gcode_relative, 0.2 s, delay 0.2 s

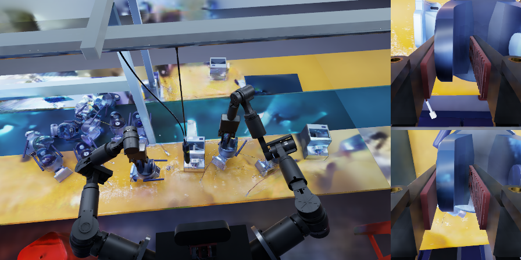R 538 -190 199, -2 6 -100, -18 -98 -6, 26. L 426 294 205, 6 11 -99, -8 -99 -11, 28. Camera -151 13 1350, 56 -3 -83, -8 -100 -2

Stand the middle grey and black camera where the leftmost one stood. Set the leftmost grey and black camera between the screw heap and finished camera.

T1 G91 G1 X-1.1 Y1.7 Z-11.9 A0.0 B0.0 C0.0 S0.0
T2 G91 G1 X24.2 Y25.8 Z-11.7 A0.0 B-0.4 C0.4 S0.0
